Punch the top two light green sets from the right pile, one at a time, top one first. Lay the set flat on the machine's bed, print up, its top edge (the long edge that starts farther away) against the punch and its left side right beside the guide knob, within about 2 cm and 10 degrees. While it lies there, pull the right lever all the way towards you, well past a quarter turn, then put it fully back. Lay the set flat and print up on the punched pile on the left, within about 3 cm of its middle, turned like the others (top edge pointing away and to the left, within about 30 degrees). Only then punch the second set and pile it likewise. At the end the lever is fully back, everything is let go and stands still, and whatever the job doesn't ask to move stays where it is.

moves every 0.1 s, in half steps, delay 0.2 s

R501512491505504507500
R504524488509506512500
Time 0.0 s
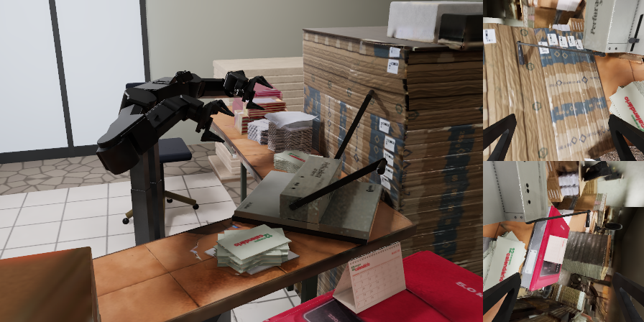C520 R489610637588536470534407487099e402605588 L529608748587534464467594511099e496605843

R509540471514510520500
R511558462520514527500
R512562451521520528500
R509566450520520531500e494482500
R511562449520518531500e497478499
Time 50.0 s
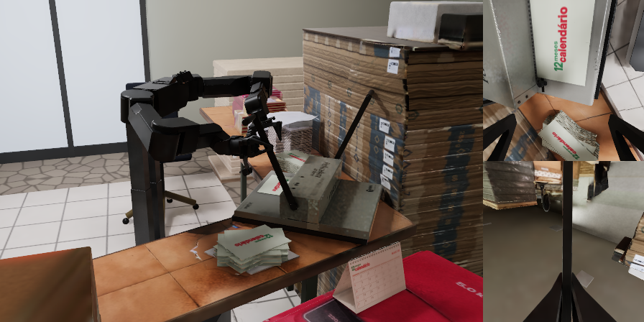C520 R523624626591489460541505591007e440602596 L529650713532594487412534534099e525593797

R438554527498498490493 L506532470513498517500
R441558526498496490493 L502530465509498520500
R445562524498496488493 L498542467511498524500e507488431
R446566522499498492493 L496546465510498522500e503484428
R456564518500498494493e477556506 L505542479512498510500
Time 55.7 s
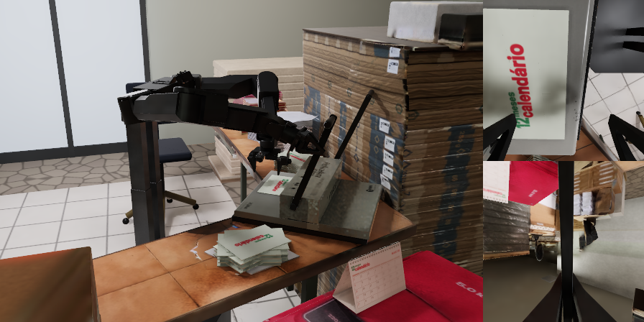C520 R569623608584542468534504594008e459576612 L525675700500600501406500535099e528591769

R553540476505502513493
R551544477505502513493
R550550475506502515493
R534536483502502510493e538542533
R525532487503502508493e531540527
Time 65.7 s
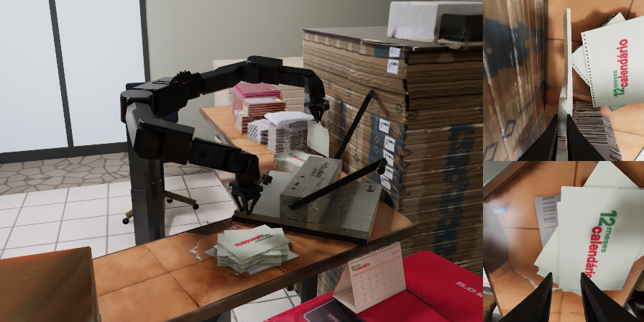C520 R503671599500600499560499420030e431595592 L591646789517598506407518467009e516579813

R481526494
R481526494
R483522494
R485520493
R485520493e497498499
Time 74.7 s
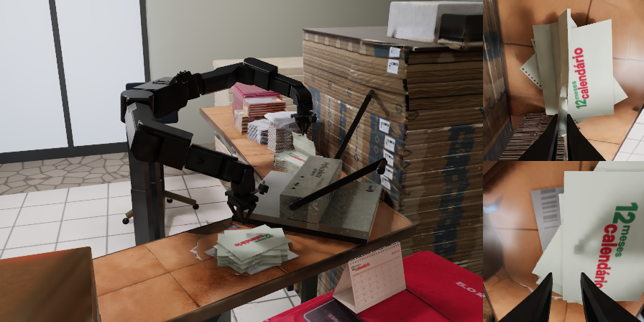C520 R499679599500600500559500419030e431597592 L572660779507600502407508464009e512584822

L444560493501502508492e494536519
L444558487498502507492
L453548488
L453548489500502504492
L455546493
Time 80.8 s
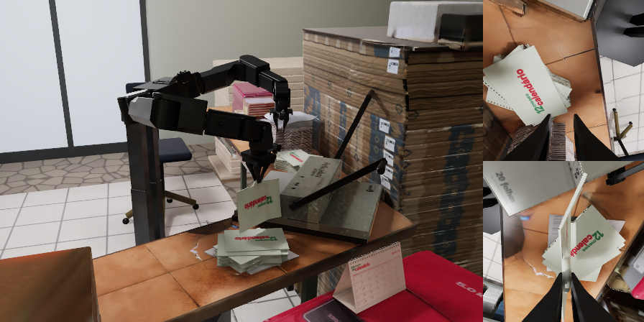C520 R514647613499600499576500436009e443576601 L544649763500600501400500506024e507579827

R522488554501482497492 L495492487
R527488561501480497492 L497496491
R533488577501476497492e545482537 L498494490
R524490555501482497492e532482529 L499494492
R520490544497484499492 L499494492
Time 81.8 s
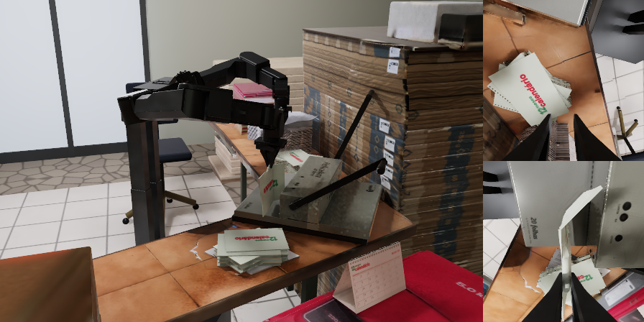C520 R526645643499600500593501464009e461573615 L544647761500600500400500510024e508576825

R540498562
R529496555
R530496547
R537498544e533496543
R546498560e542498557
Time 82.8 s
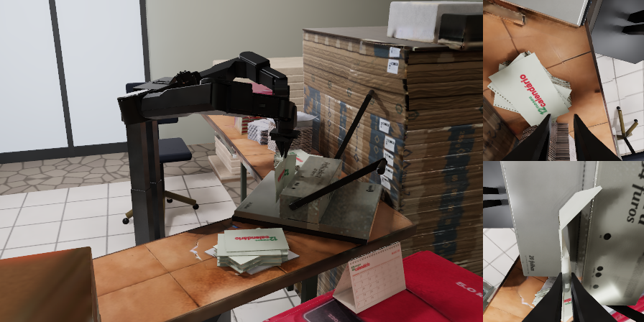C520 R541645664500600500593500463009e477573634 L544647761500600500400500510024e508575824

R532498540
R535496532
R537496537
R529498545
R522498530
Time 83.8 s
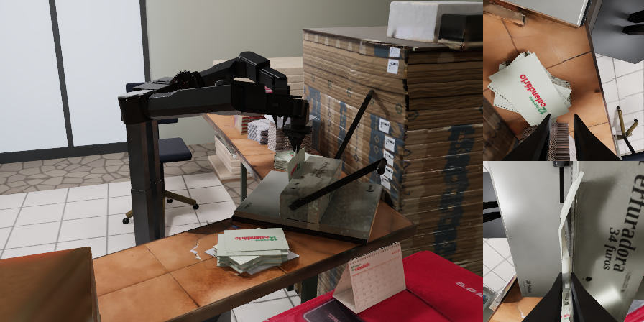C520 R553647683499600501593501464009e487578653 L544647761500600500400500510024e508575824

R514494508
R511498513
R508500510
R503500503
hold
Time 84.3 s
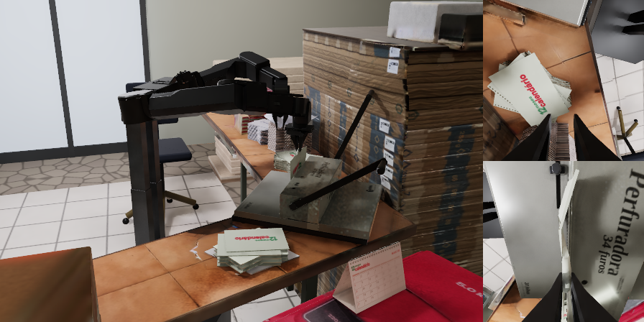C520 R555646685500600500593500464009e489579658 L544647761500600500400500510024e508575824

hold
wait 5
R500512504
R500526511
R486528514
R472524517
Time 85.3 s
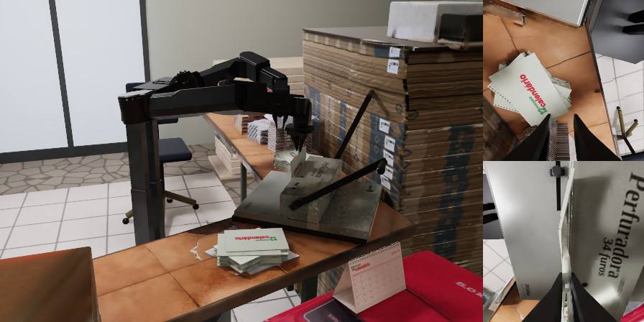C520 R556648685500600501593500463009e489579658 L543647761500600500400500510024e508575824

R461520516496494501492
R464520500
R472522493
R474528493e495512470
R467534497e494518466
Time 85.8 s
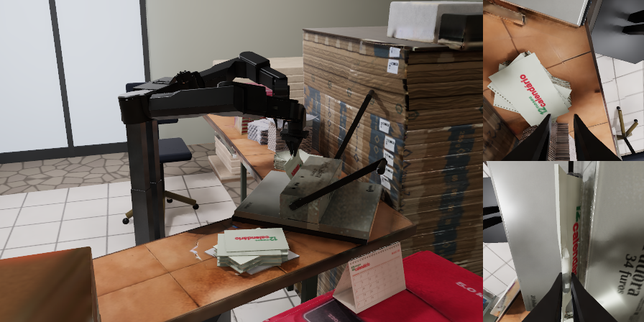C520 R550655691500600502593500462009e488580655 L543647761500600500400500510024e508575824

R457542510
R445552514
R442556517501496504492
R445552512500494504492
R443556506500496504492
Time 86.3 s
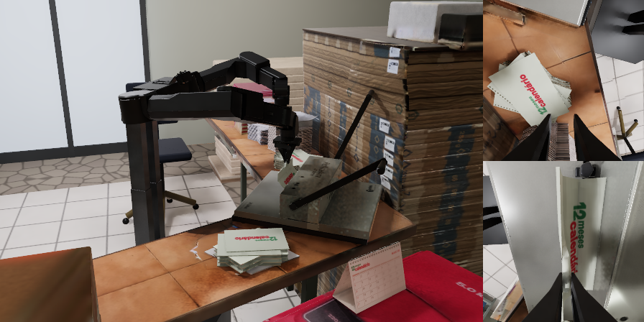C520 R543664694502600501592499461009e487584649 L543647761500600500400500510024e508575824

R443556508e494540466
R441554507e494544466
R457534511504496505492
R469520507
R478516504
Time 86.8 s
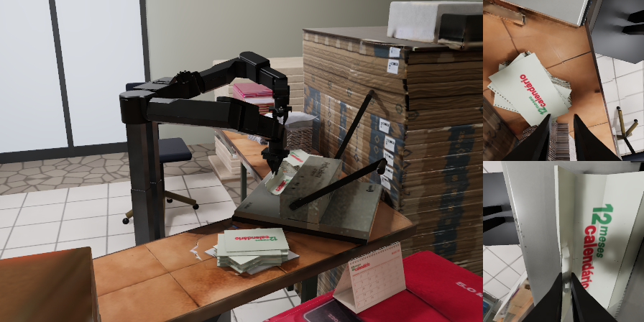C520 R531677697498600501593502463009e487591645 L543647761500600500400500510024e508575824

R472522504
R475522501e496524482
R475524496e495528481
R480518499
R486510497
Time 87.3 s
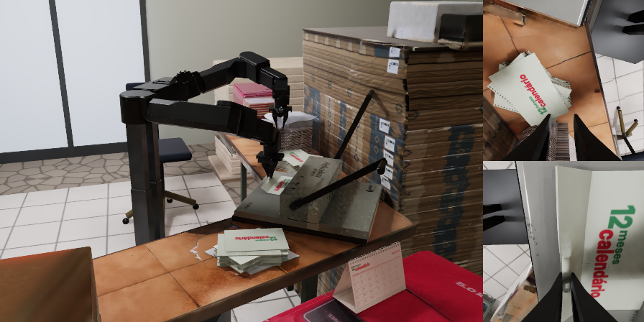C520 R528681699500600501593500463009e487594644 L543647761500600500400500510024e508575824

R490508497
R488510496
R488514496
R490516495
R492512495
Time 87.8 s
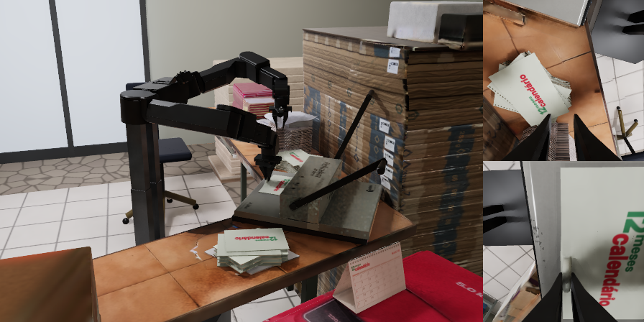C520 R526683699500600501593500463009e487597643 L543647761500600500400500510024e508575824

R491506493
R495504491
R495504491
R495502491
R495504491
R495502493
R496502495
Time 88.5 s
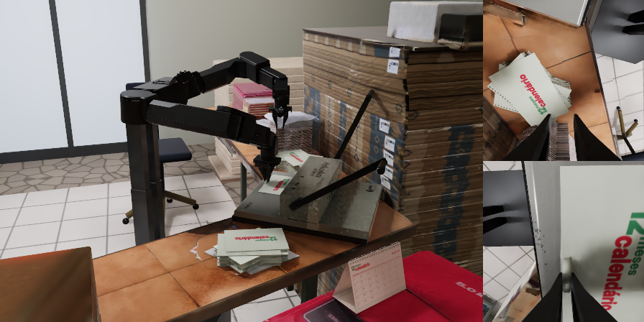C520 R526684699500600501593500463009e487598643 L543647761500600500400500510024e508575824

hold
hold
hold
hold
R500500500500502500522
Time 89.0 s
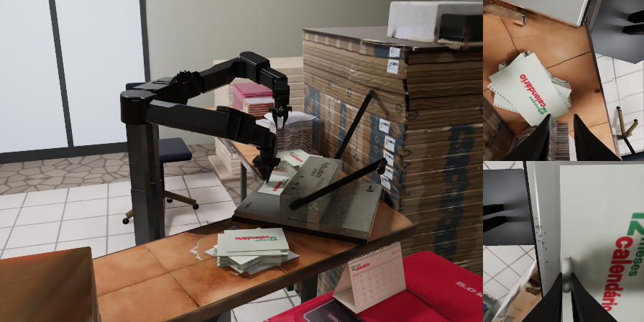C520 R525685699500600501593500464009e487598643 L543647761500600500400500510024e508575824

R502500499500502500522
R500500500500500500517
hold
hold
hold
hold
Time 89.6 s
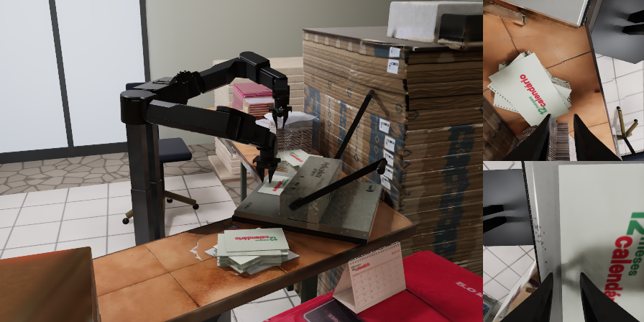C520 R525685699500600500593500463029e486596642 L543647761500600500400500510024e508575824

R500476500
R501452497
R508416488501498497516
R520386480502498495516
R527392469495488491509
R528414460485474488500
R529432451483470487500
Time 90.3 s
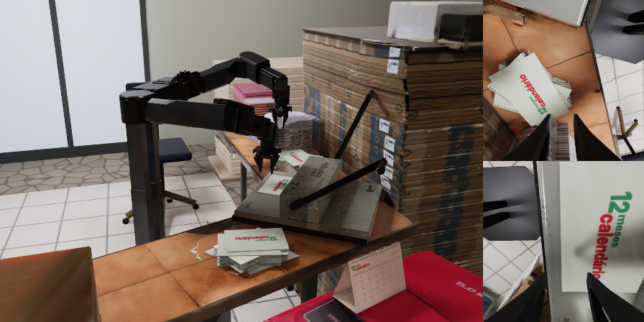C520 R526668694499600498594500467044e484587639 L543647761500600500400500510024e508575824

R535434438483472487500
R542432423481476488500e478436498
R544434418481476488500e478440498
R545432420480474486500
R541436421483476487500
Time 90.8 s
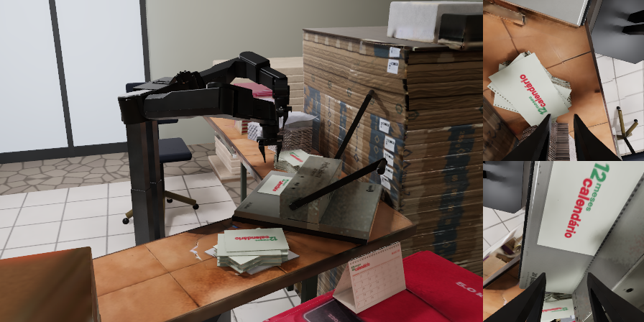C520 R531654679510598483600490501044e479575637 L543647761500600500400500510024e508575824

R539436422483476487500
R543434427484474487500
R543438437487476488500
R541446442489480487500
R532460460494486489500
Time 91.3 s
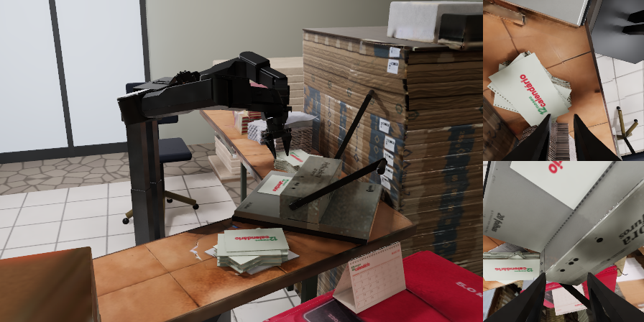C520 R539642659524592470594486531044e475570633 L543647761500600500400500510024e508575824

R531470463495486493500
R537480450489478493500
R526488467499486496500
R527490469500486496500e491504486
R541482455490476491500e487460505
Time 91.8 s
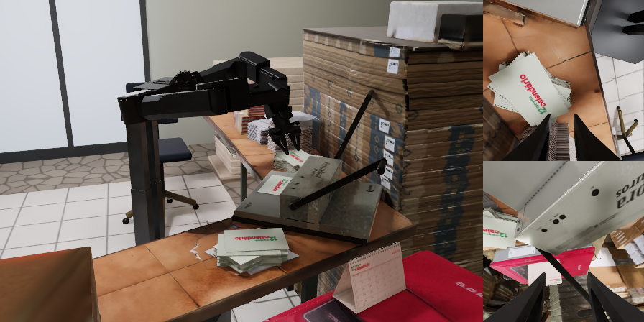C520 R546635646535587465586485549044e473573628 L543647761500600500400500510024e508575824

R521480469490480495500
R525476457483480494500
R535490451485474495500
R524492449484482497500
R527490445485484495500
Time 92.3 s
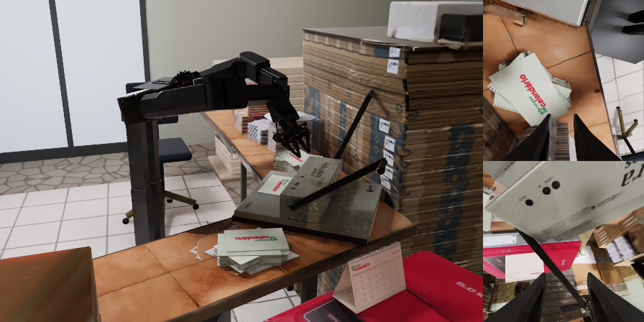C520 R556634636548582467572485567044e471569627 L543647761500600500400500510024e508575824

R540492447485478493500
R533492445487486494500
R535490434486488492500
R545486432483482489500
R534494436487488494500e498530477
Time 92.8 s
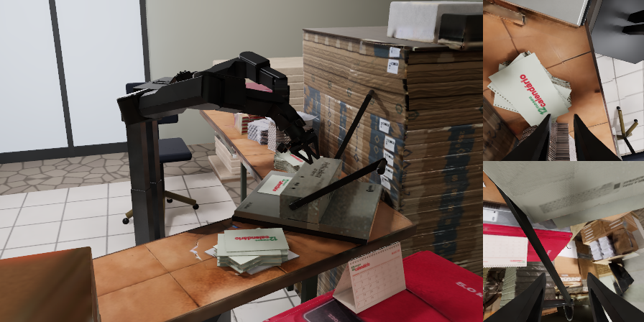C520 R565635625558575469556491582044e470568627 L543647761500600500400500510024e508575824

R535498434489486493500e499540473
R541514442495482493500
R534504441489488493500
R539502439489490493500
R548510444487484494500e519554499
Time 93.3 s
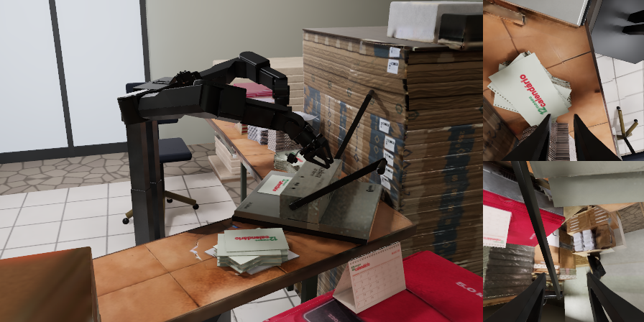C520 R574635612568568472540498592044e471575624 L543647761500600500400500510024e508575824

R532514454490496497500e516552496
R532522482505504496500
R538510494
R544502492
R536506500
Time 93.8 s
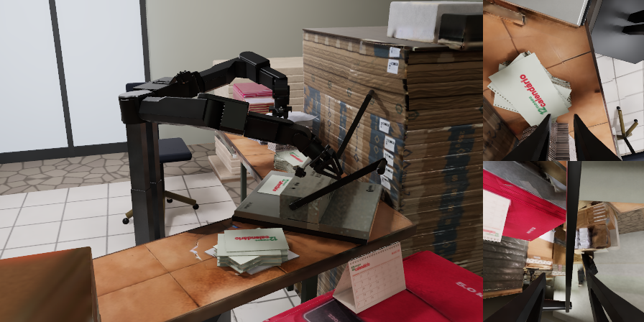C520 R581640601571565473533503594044e474584625 L543647761500600500400500510024e508575824

R529508504
R525504506
R524502508
R523502511
R522504513
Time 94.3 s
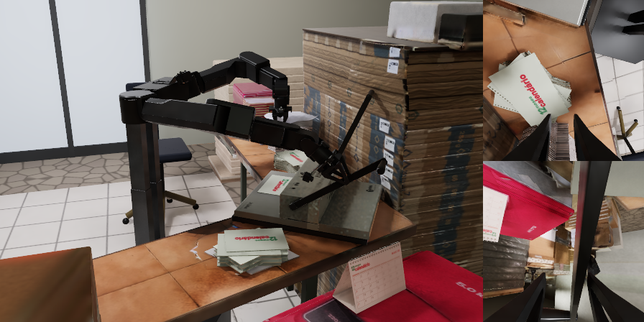C520 R586643598571565472534503594044e480590631 L543647761500600500400500510024e508575824

R522506513
R522504513
R518500515
R514496514
R510494516
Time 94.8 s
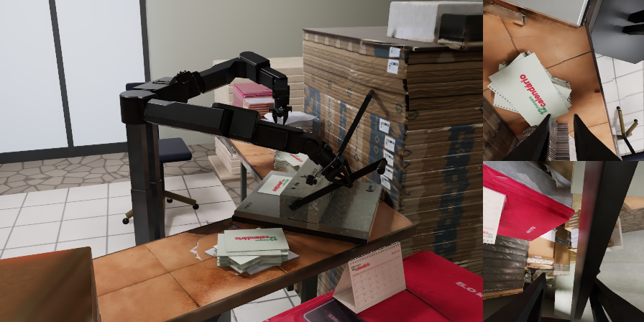C520 R588645598571565472534504594044e483594636 L543647761500600500400500510024e508575824

R511494517
R510496522
R512496521
R509496520
R507498512e500504500
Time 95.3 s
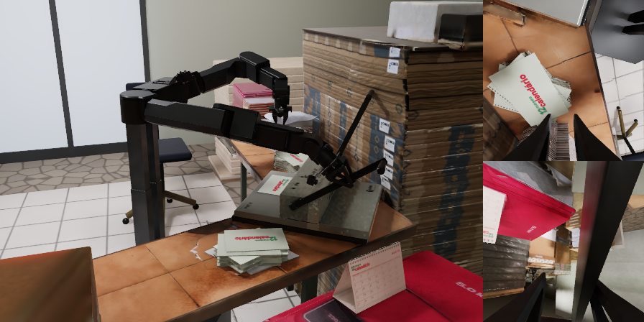C520 R589644598571564472534503594044e484595637 L543647761500600500400500510024e508575824

R502500506
R500506504506500500500
R497506497
R498502494
R498500494
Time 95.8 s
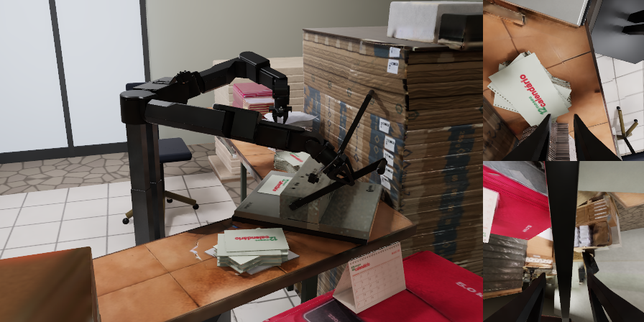C520 R590644600572565473533502594044e484595638 L543647761500600500400500510024e508575824

hold
hold
hold
hold
R499500498500500500460
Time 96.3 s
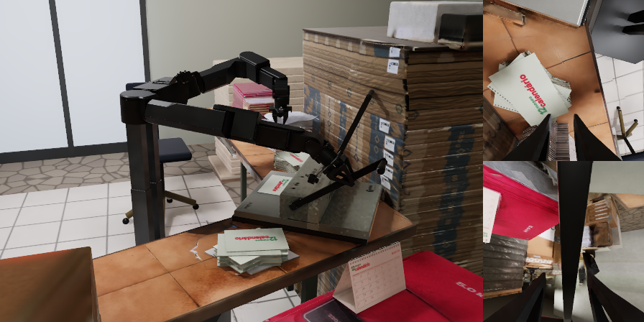C520 R590644600571565473533503594044e484595638 L543647761500600500400500510024e508575824

R499500498500500500460
R499500498500500500471
R499500498500500500491
R499500498502502499494
R499500498502502499494
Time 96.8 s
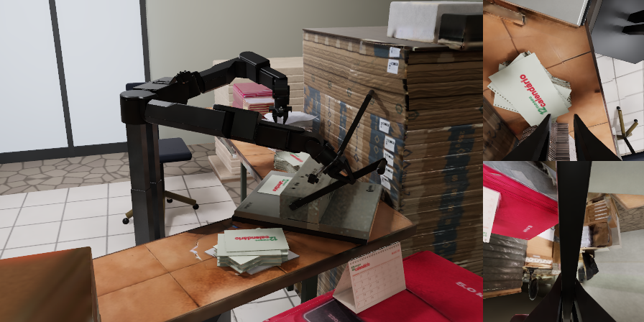C520 R590644600571565473533503594007e483594636 L543647761500600500400500510024e508575824

R499500498500500500494
R492486501498500494494
R483472506497500491494
R465454515496496489493
R453436522495496487493
R460448519499494492493
R456454520498496490493
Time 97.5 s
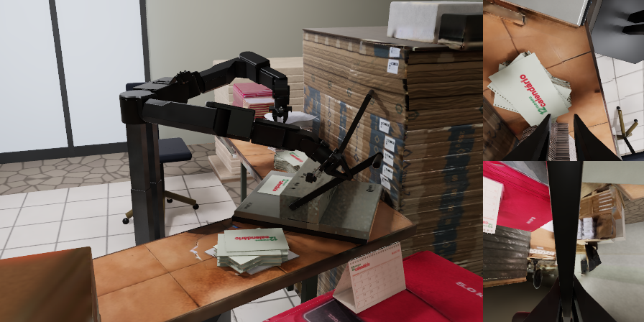C520 R586638601577556468535505593008e477589627 L543647761500600500400500510024e508575824

R449450523494500485494
R441444526495496487493
R438450527495494487493
R434454529494496485493
R432458529496496484493
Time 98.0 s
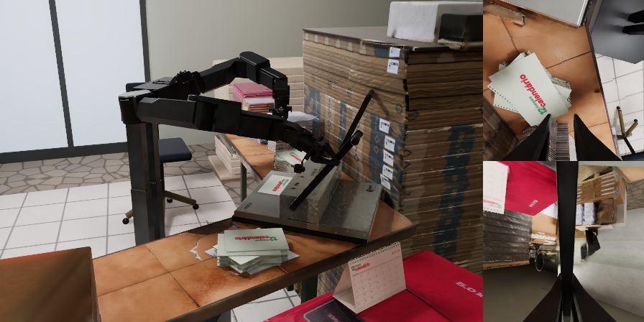C520 R575628605583544465536506593008e464582614 L543647761500600500400500510024e508575824

R430464530496496484493
R426468531496498484493
R426472531495498487493
R424478532495496487493 L494502485500502500500
R423484533494496485493 L491502469500504500500
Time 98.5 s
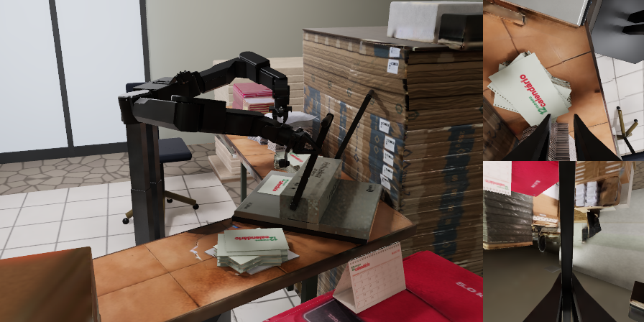C520 R560620611588528462538506592007e453581606 L543647761500600500400500510024e508575824

R424488532496496484493 L485504461500508500500
R424496532496498484493e461510476 L478508446500508500500
R423498533496498484493e464516477 L476508434500508500500
R424504532495496487493 L472510425501512502500
R424510532496496484493 L469514426501512504500
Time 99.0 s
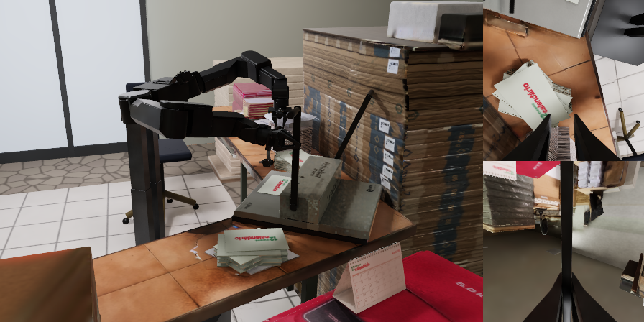C520 R544618618591513460539506592008e446585600 L542646751502600500401502512024e512574817

R424516532497496486493 L470514430500510504500
R424520532497496486493 L469512428499510503500
R449514523498498494493 L479508454499508503500
R451520522498498494493 L477510455499508503500
R443524523495498487493 L477512443499506503500e517494447
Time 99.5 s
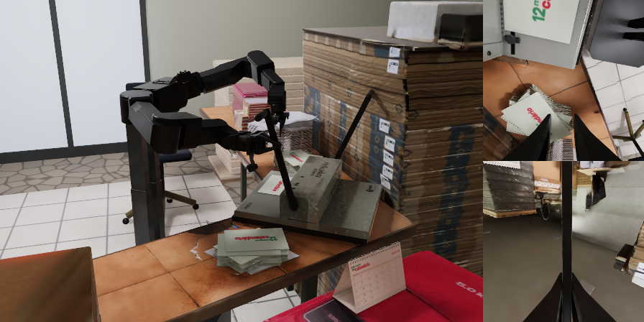C520 R530621623592499460540505592007e441595596 L537648734502600501402502520024e518572804

R429536528497496486493 L469516426501510504500e522494426
R450526521500496496493 L481510454503508503500
R454530519500496494493e485532495 L486516462501504502506
R448534521495498487493e487550499 L489524453499502503506
R439546525496498489493 L478532434501508502500
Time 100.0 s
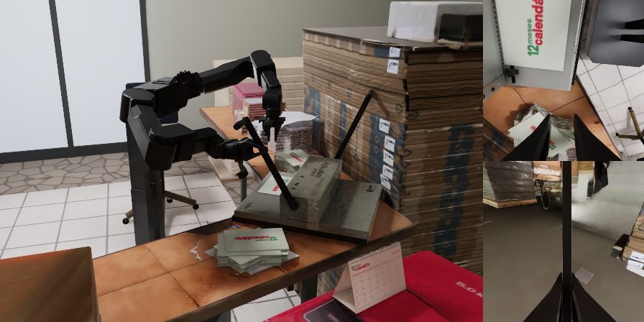C520 R520626627591486460541504591007e438608595 L533649722502600500403502525026e521571790

R441556524498498490493 L477540432501508502500
R443560523498498488493 L482546440499508503500
R444564523497498491493 L487552447500506500500
R456558518497498492493 L489556457500506500500
R469544514497498492493 L490556467
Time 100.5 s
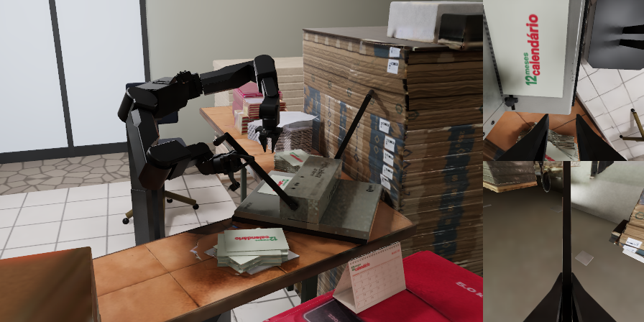C520 R507638632587471461542503591007e434624596 L528658707501600500405501531029e525576777

R476534511498498494493 L497552480
R482528509498500494493 L499544485503500501500
R484520508 L498534490
R486518507499500498493 L500532494e507534495
R488512507499498496493 L502530499e507536502
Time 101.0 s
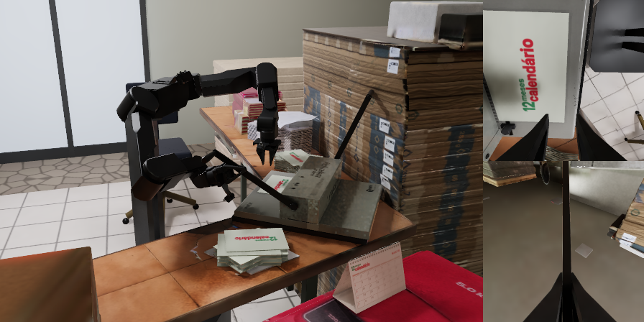C520 R503646634585465462542502591007e430633597 L526668700501600500406500535029e527583769

R489512506 L497526499
R489512506 L504518499
R489512506497500499493 L506518498
R488514507e485524506 L502522499
R488514507499498498493e483524506 L500524500
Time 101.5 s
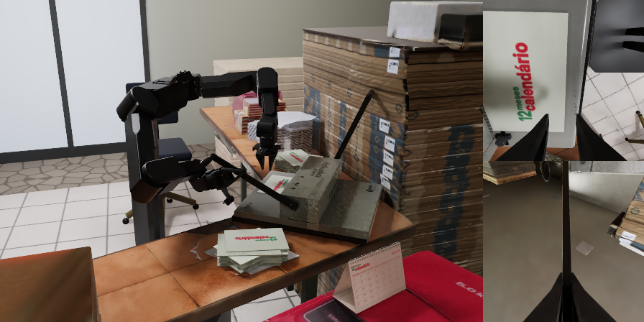C520 R502648634584462462542502591007e428636598 L526672700501600501406501535029e527587768

R489514504 L500516500
R489512506 L500510500
R489512506 L500508500
R489512506 L500508500
R489512506 L500508500
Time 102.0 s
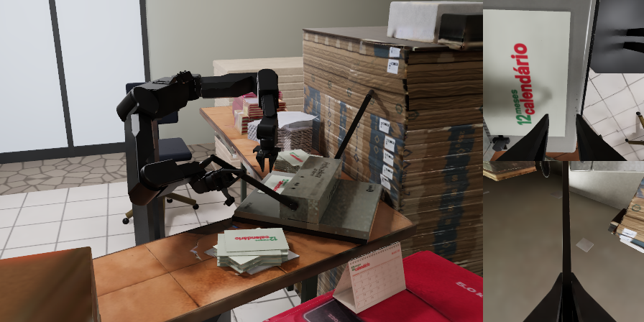C520 R502648634583460462542501591007e427639599 L526674700501600501406500534029e528588768

R489512506 L500508500
R489512506 L501506502
R489512506 L500504500
R489512506
R489512506
R489512506
R489512506
R489512506
R497496503501500508493
R504480500503500514493
R519452495504498516493
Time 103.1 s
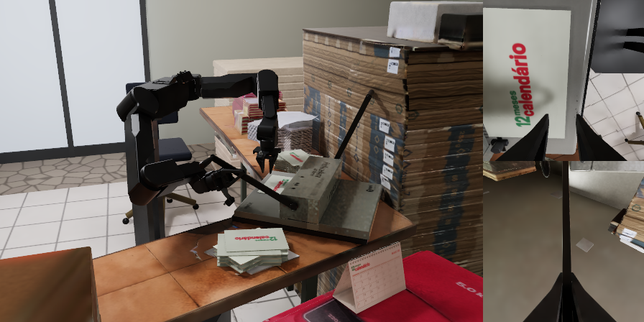C520 R502648634584461462542502591007e428637598 L526675700500600501406500534029e528589767

R529436492506496517493
R525442493503496509493
R532440488501496508493
R539444485503498514493
R547436483503498514493 Le502508506
